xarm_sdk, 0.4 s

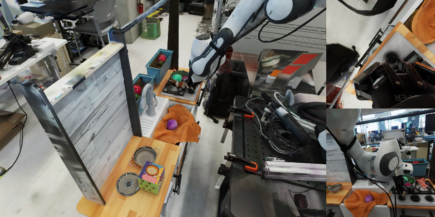R 591 -377 207, 8 -14 -99, 78 63 -3, 32. Camera 437 581 883, 25 -71 -66, -94 -34 1
arm.set_servo_cartesian([590.6, -376.7, 206.6, -178.4, 8.8, 129.3])
arm.set_gripper_position(312)

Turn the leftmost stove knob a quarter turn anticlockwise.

arm.set_servo_cartesian([591.0, -378.8, 204.5, -178.8, 8.9, 129.1])
arm.set_gripper_position(203)
